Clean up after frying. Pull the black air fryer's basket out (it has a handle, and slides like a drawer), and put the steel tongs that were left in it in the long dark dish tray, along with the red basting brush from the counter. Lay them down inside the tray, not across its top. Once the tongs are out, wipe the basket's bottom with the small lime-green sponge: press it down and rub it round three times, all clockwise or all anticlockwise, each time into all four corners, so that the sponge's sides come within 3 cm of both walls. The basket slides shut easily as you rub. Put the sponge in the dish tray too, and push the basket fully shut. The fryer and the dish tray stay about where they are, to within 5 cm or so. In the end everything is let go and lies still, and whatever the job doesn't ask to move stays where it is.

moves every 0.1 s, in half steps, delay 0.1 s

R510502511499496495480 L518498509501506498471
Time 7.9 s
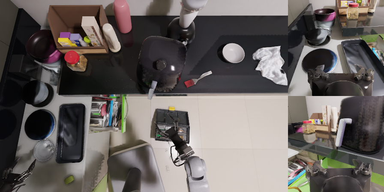C577 R526704265448530580584505554088e581710121 L339703212507555583600500492089e367660063

R520502521497492489480 L537498520499510497472
R541504541497484482487e594432561 L577496542499520495481
R553506555496478476500e614402578 L610494557499530490500e450462552
R572514567494478468500 L629494566498536487500e443458568
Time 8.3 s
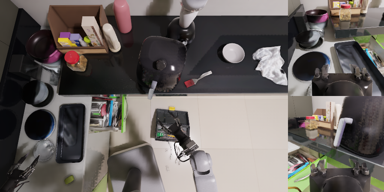C577 R532705272442538572577495564069e594699132 L354701220520554581598496478061e361658069

R575512573493476465500 L629498566497536489500
R580510576494474464500e571378611 L628494567502536489500
R580508576494472464500e555372610 L628496567502536489500
R579512571489474463500 L626494569502534489500
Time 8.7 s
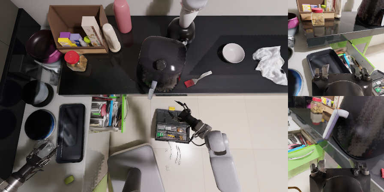C577 R543705285440554560561482577069e608679151 L378700233542552574590489457061e351652084

R575508569489474463500 L626492569504532489500
R566506561491474464500 L626494566507532488500
R565506555491474464500 L624498565507532488500
R559506549489474463500 L626498566506530487500
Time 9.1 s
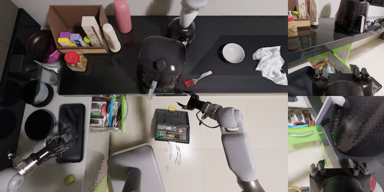C577 R556706298446572543536474590069e611655174 L406697248563543564575485436061e343648109

R557502548488474462500 L625498568504528489500
R553500544488474462500 L626498566506526490500
R552500541489474463500 L626494566506524490500
R550500537489474463500 L626494566505522491500
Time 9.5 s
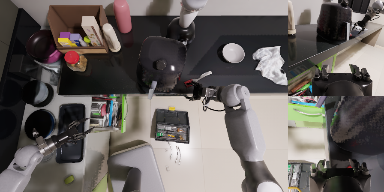C577 R566705308462589524504475597069e600633197 L436695263580533550558483420061e344646141

R548500536489474463500 L626492566505520491500
R548498536490470459500 L627492565503516490500
R549496534487466455500 L629494566502512492500
R543494533487466455500e395474581 L630494564501510494500
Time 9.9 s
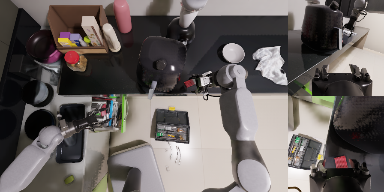C577 R574703315486599510474487596069e583624213 L464693277587527541547482413061e353648167

R543496533489468456500e398486572 L630492564501510494500
R536496522492478467500 L629490566504508493500
R524498514494486480500 L629492566504508493500
R516500505496494491500 L623496560501508494500
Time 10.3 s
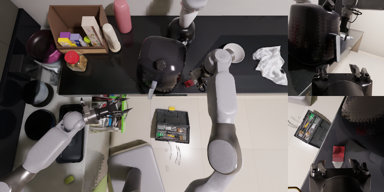C577 R580702320508600503455501589069e569622224 L491691289591523535539482410061e369652187

R506500501 L617496558501506494500
R505500499 L596504546
R504500500 L578512533
L549512523e546500525
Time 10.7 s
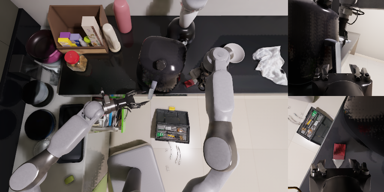C577 R580702320509600503454502589069e566622226 L512692298592520533536481409061e385655200

Re490488501 L531508514e532494517
Re490488501 L509508508
R504496500 L502502504
hold
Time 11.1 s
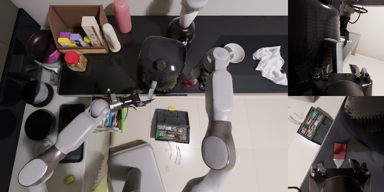C577 R581702320510599503454502589069e566621226 L516693300592520533536481409061e391655203

hold
hold
hold
hold
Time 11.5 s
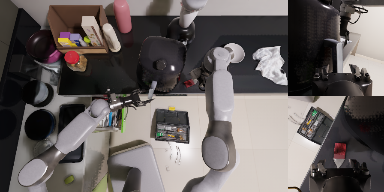C577 R581703320510600503455502589069e566621226 L516693300592520533536481409061e391655203

hold
hold
hold
R499504502 L500500500500500500460
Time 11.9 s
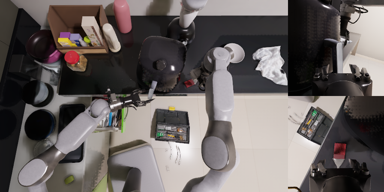C577 R581702320510600503455502589069e565621226 L516693300592520533536481409061e391655203

R499506502 L500500500500500500460
R502508501501500498500 L500500500500500500470
R502508501 L502500497500500500488
R503506499 L499500486500500500490
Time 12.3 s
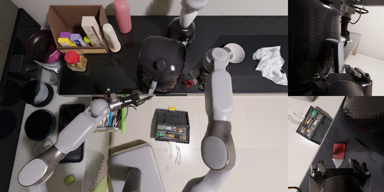C577 R580704321510599504454501589069e565621226 L516693300592520534537481409028e389655202

R504506500501500498500 L496500472500500500490
R505526508503498495500 L486500445500502500490
R503542511502496492500e486502508 L480500425
R502550504500498496500e487506511 L478500412
